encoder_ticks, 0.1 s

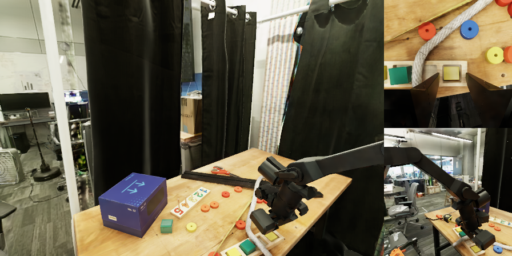R joints -15 107 70 -35 1 2, 388 -109 51, 29 -10 -95, -31 -95 1, 43. Camera 208 400 505, 71 -66 -25, -69 -73 -3
1875,3266,2849,1645,2060,2076,43

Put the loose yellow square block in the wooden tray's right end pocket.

1876,3243,2860,1612,2060,2074,43
